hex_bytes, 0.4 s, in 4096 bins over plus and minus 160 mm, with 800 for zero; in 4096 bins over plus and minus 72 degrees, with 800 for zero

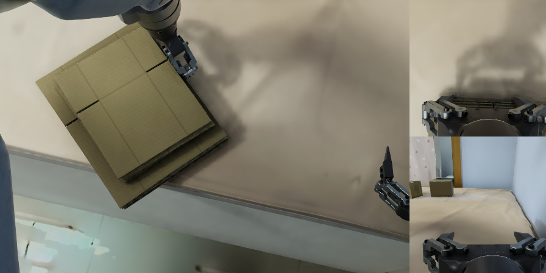R 331 822 239, 9 28 96, 100 -1 -9, 103. L -60 929 446, 6 100 5, 57 1 -82, 103. Camera 929, 0 95 30, 100 0 0

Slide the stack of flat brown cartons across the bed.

80080080080080080000079F7D67FB7FD7FD7C7000
